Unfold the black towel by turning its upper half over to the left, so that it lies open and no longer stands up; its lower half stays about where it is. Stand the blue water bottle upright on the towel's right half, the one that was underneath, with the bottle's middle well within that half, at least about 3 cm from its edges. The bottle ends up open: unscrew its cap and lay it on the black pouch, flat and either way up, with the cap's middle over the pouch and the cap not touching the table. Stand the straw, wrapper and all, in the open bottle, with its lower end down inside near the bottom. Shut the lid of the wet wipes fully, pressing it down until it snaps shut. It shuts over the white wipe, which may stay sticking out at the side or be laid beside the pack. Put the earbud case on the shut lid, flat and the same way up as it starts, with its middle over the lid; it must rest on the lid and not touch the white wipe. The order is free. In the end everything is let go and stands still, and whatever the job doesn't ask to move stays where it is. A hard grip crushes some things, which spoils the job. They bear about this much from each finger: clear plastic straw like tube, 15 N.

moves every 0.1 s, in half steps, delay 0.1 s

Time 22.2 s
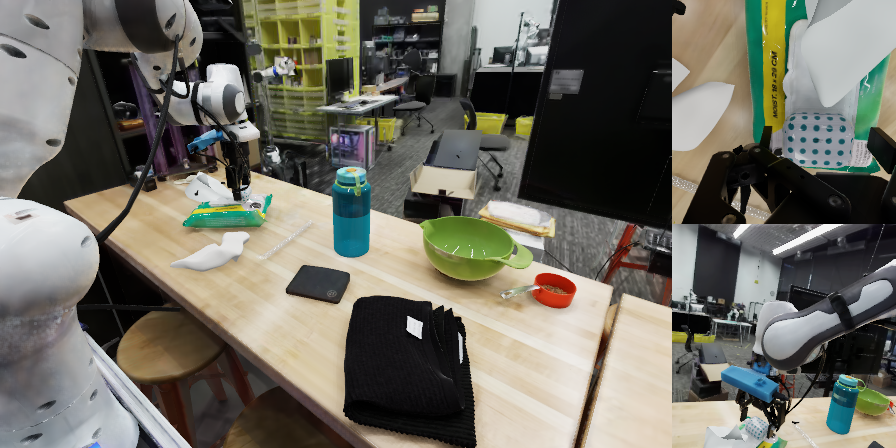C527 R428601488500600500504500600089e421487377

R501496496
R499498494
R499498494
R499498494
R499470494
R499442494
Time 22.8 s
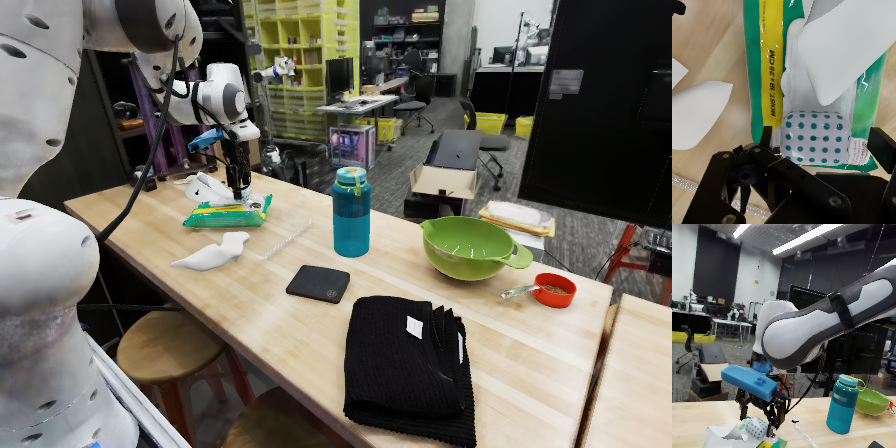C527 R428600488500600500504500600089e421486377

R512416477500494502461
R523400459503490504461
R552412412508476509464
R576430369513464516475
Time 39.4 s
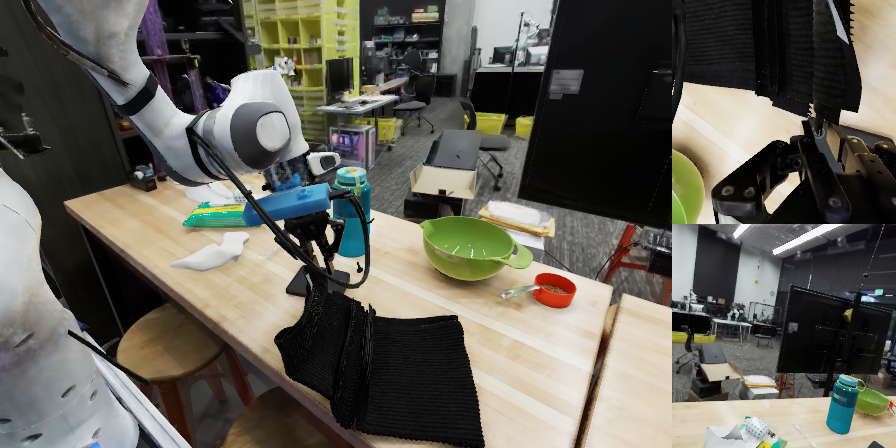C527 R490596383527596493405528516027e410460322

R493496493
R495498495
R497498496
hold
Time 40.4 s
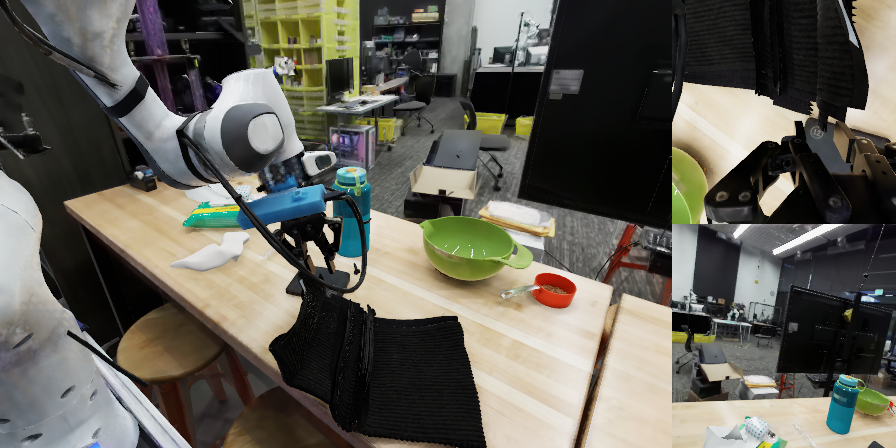C527 R489595382528596495406529517035e408460320

R451500459508498551500
R429498449511498569500
R410500457513496579500
R402502470516494582500
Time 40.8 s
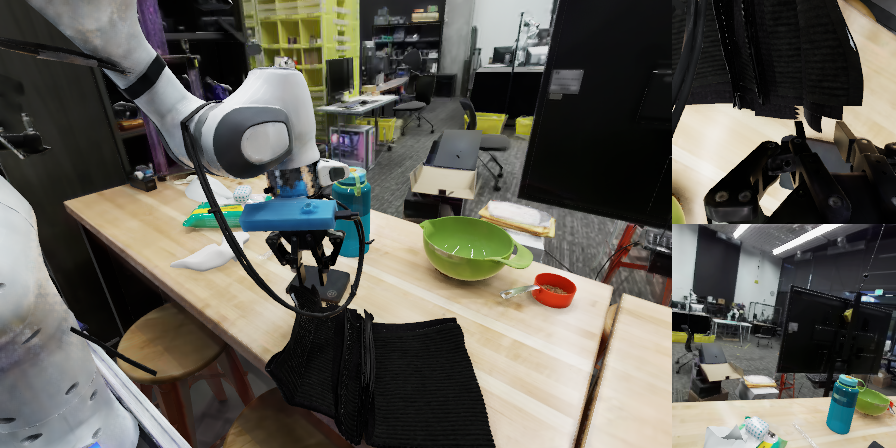C527 R484597375505600498402506520035e408460317

R404518486517494576500
R412532499517494568500
R432542507513494555500
R449546512508494543500
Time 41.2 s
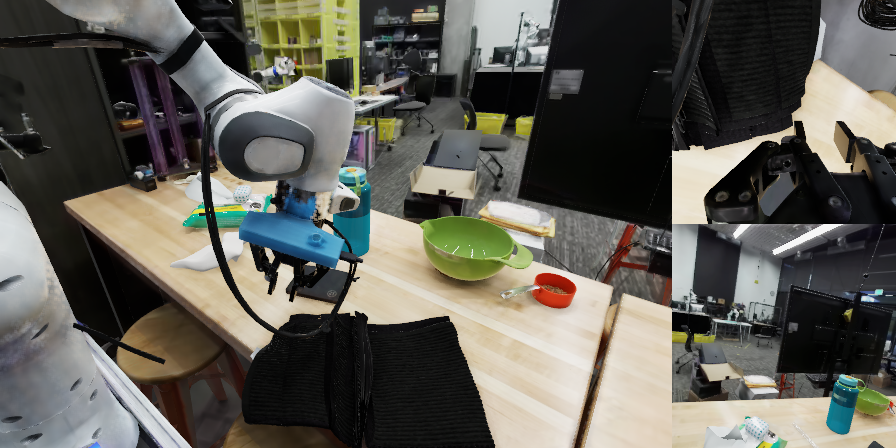C527 R470599370471596506406471519035e412460315

R470534514506494529500
R485520515504496520500
R493506516505496513500
R495498517504498509500
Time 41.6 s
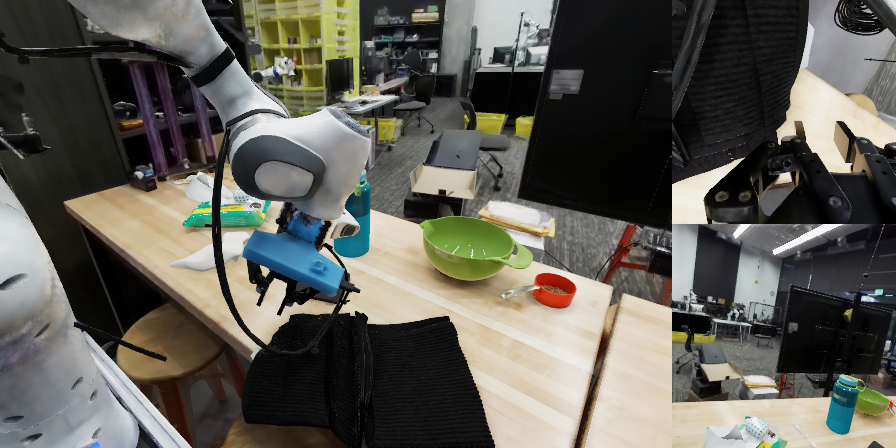C527 R466604369461592506410460518035e418461320

R493494518506498509500
R493494516506498509500
R494496513504498507500
R497500507
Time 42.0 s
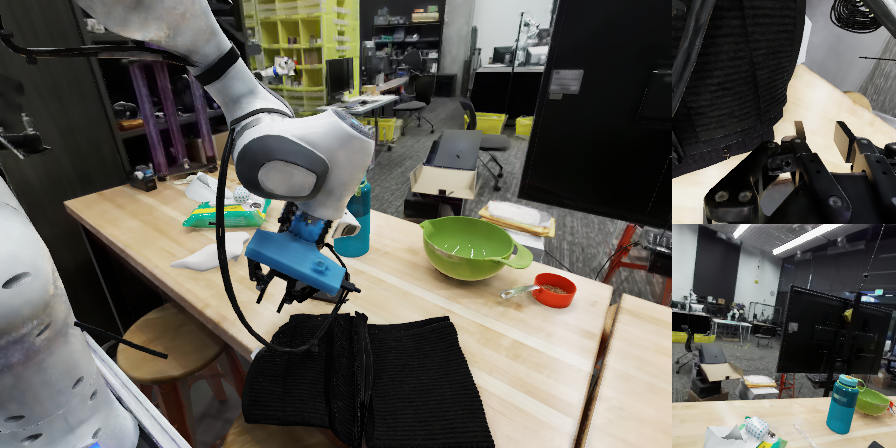C527 R465604371458591507411458516035e419461321

R499502504
hold
hold
hold
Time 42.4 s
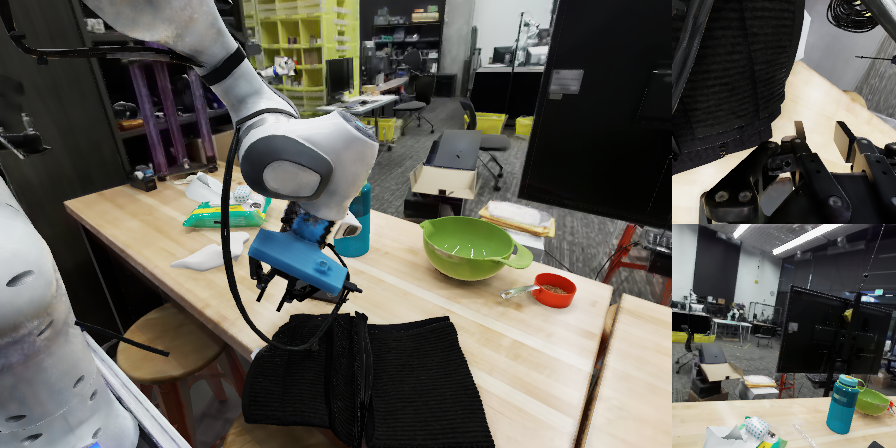C527 R465604371457590507412456516035e421461322

hold
hold
R505490475500492500465
R508482449500486500465
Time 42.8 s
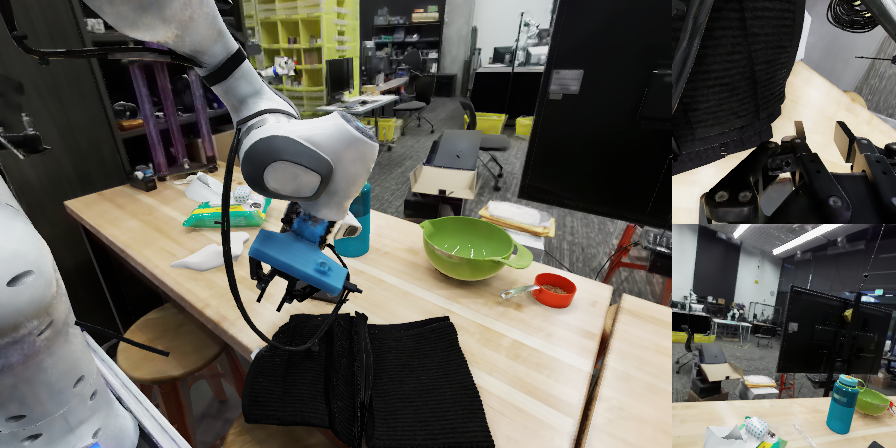C527 R465604371456590507412456515033e421461322

R517472411500478498469
R524466383500474498479
R525464348501478496489
R525468324501482496500
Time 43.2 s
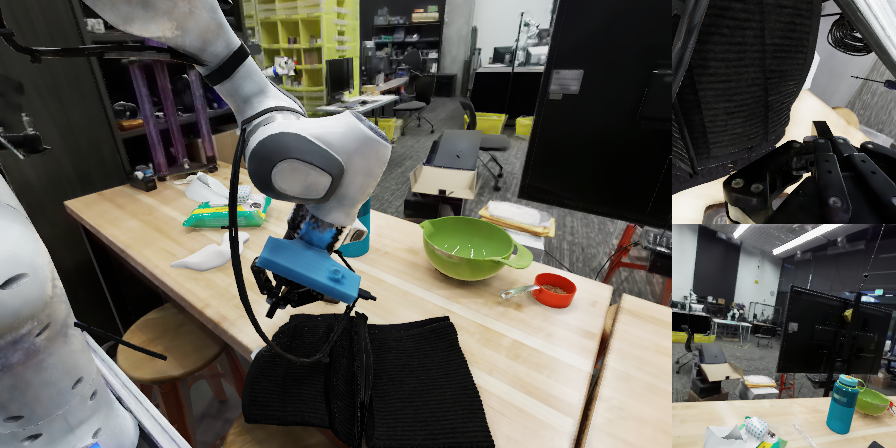C527 R468602360454589503411454507001e420461319

R520476313501488496500
R512486312501494496500
R508494323501496496500
R508502333
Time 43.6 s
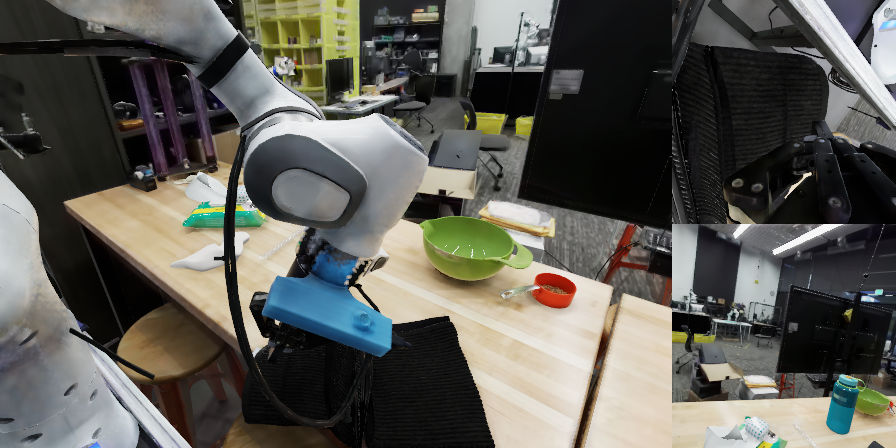C527 R473599333454589501411454502000e416461311

R505518371499496496500
R504532404497496496500
R503556444495496497500
R506580466495494495500
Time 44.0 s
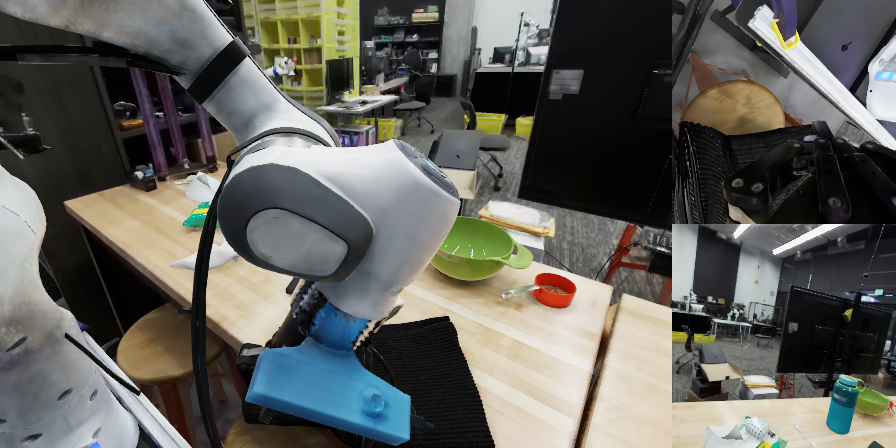C527 R473601314454589504411454502000e415461308

R505588483493494495500
R503588495495496497500
R505564513
R505544526
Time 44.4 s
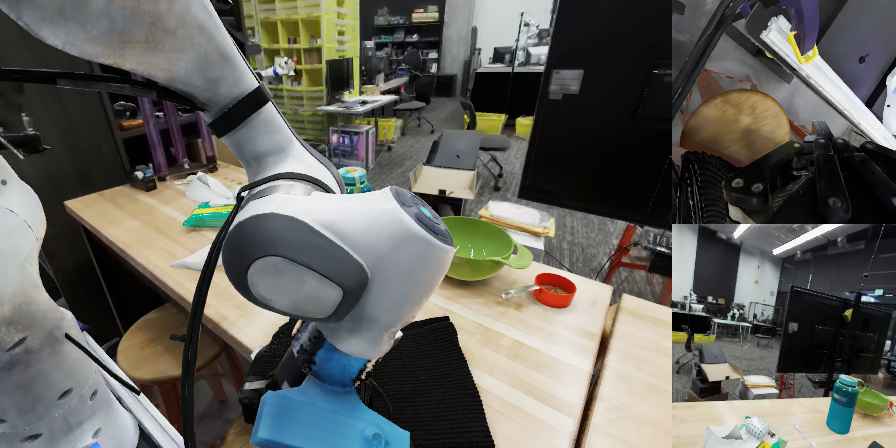C527 R473611312454589502411454501000e424462313

R505524536
R506514544499498494500
R507508547499498494500
R505508548499500494500
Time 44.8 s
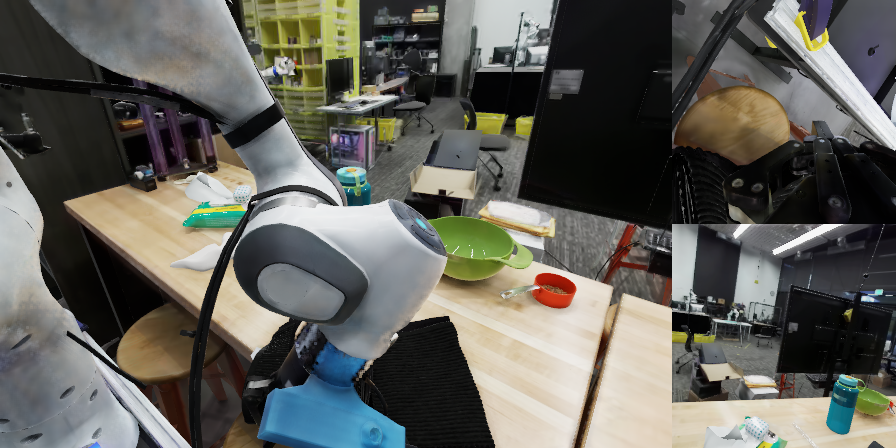C527 R472614316453588501412453500000e428462317

R505508546497502494500
R505508546496504493500
R505508534496504493500
R504508522496504493500
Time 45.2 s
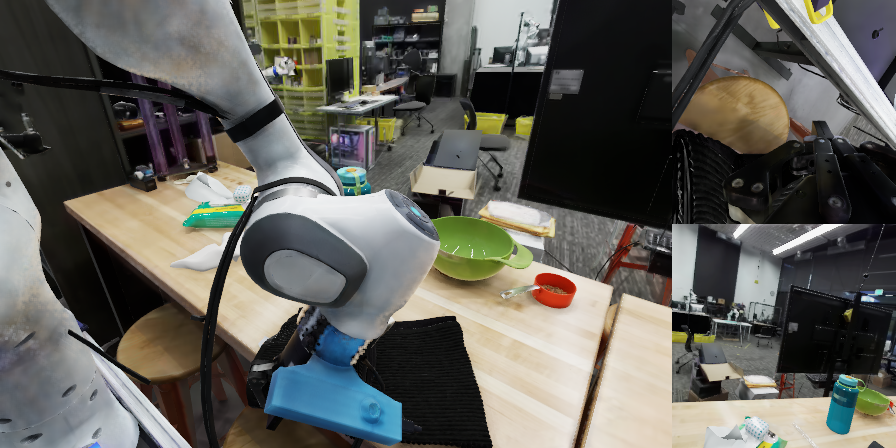C527 R473614322454589501411454499000e428462318

R502508512497504494500
R504508509497504494500
R504508509497504494500
R504508507497504494500
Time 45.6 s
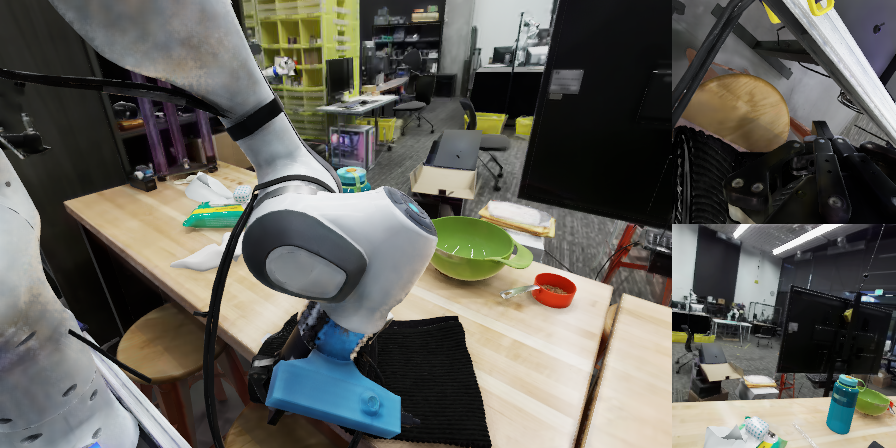C527 R473614323454589501411454499000e428462318

R502508508497502494500
R499506504
hold
hold
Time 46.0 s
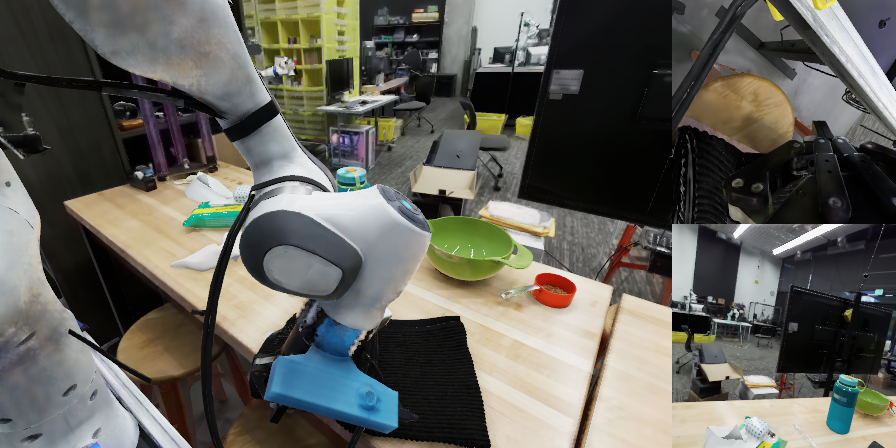C527 R473615325456590500410456501000e428462318

R501498496
R501498496
R501498496
R500498498
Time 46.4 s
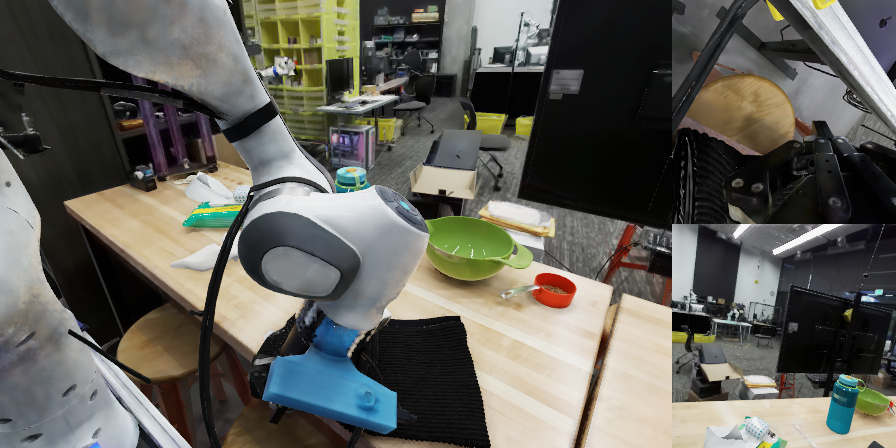C527 R473615325456590500410456501000e428462318

hold
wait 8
R497478486
R495458474
R494414479
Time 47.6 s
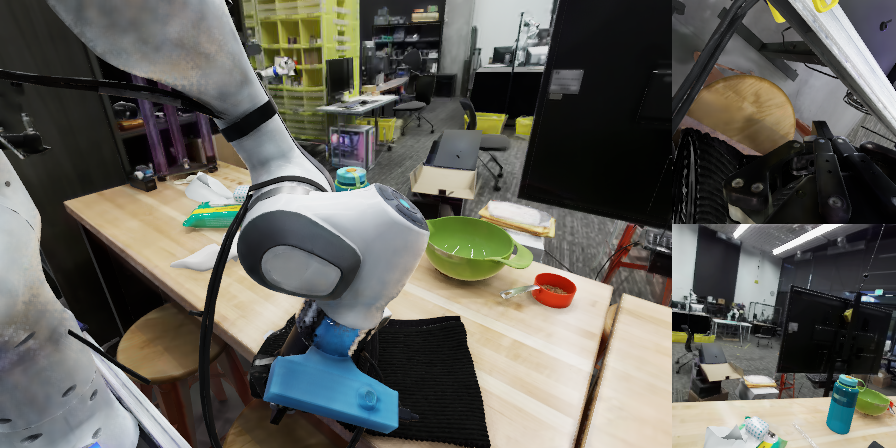C527 R473614324457590499410457500000e426462317

R493376487
R500356518502510500540
R508350541501516496540
R517372586496524493540
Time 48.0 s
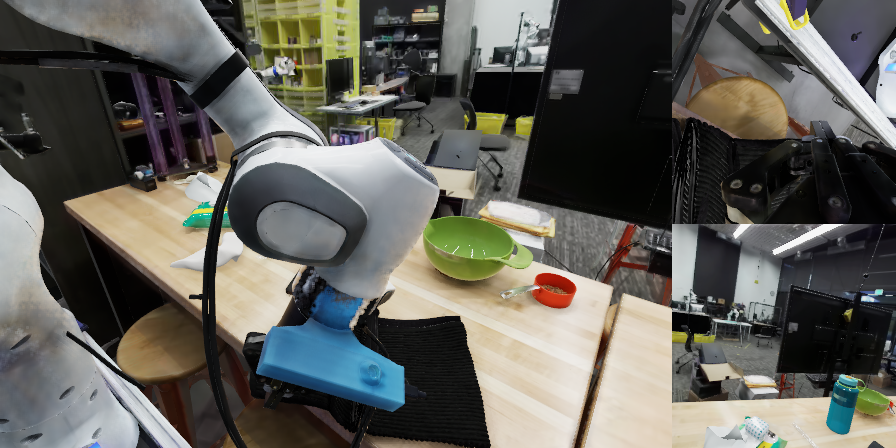C527 R474600322457590500410457501008e414461309

R525394617492530489540
R529420649490536490540
R533438669490540492540
R535448677491544494540
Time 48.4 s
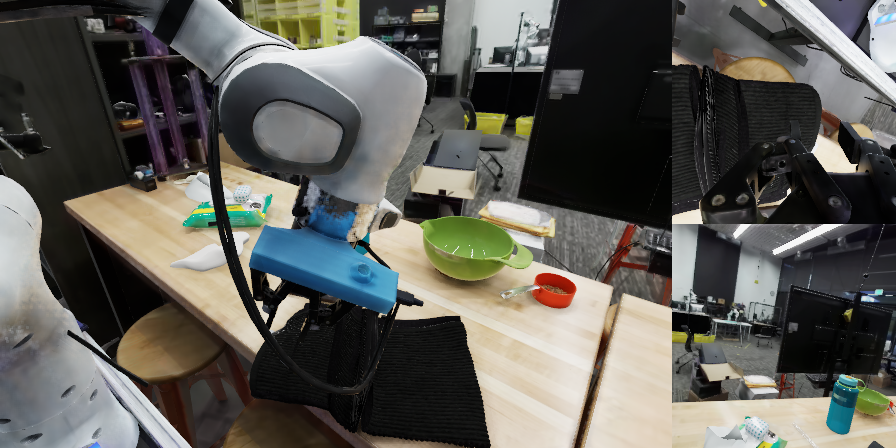C527 R479584338466594503407466515047e403461304

R541454679492544491537
R548458682492546489527
R550462684492546489518
R553466685492546491508
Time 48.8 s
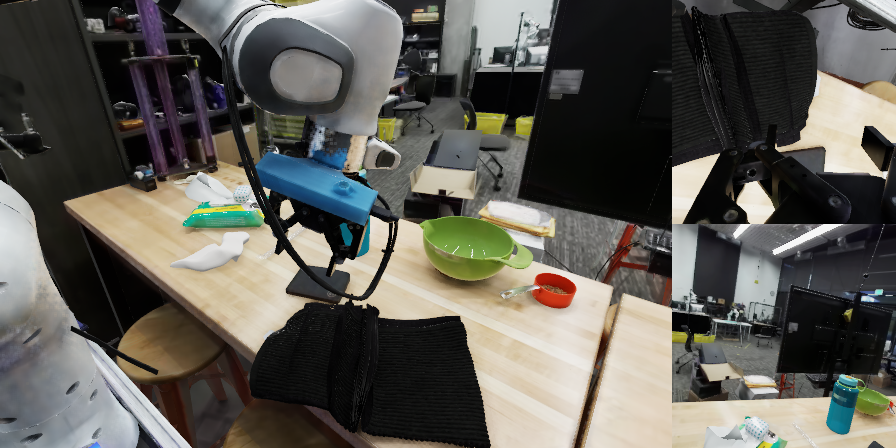C527 R484575362475597505410475535085e404461308

R553468687492546491500
R553470689490544492500
R552472692491544494500
R552474694491544494500
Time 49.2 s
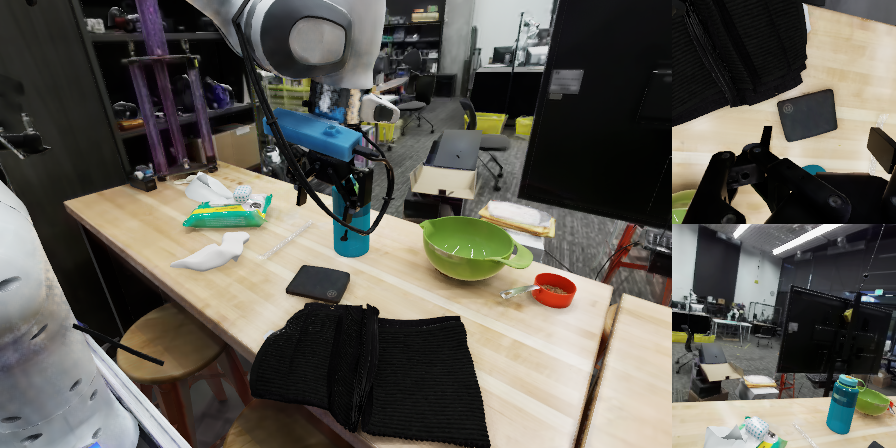C527 R491568387485599506418485555089e410460316

R552476694493546493500
R554476693490544492500
R556478691488544490500
R551484676488540490500
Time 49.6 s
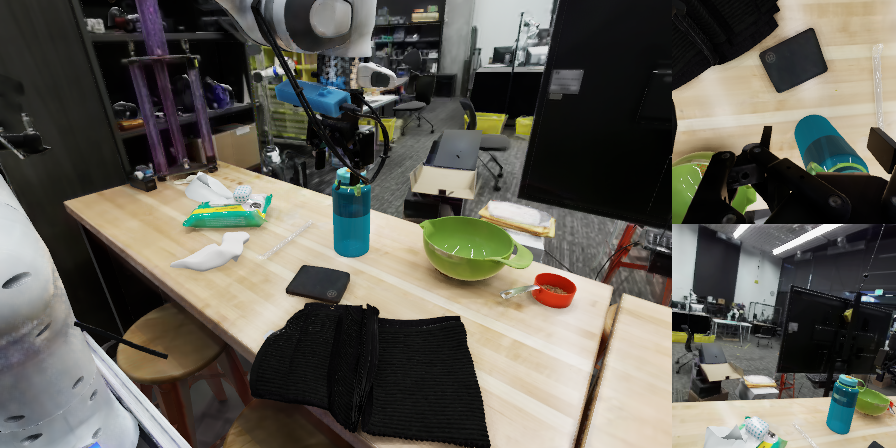C527 R497560412494600506432492572089e418461327

R543490659487536494500
R532498622487528498500
R524504593488520500500
R514512560489512504500
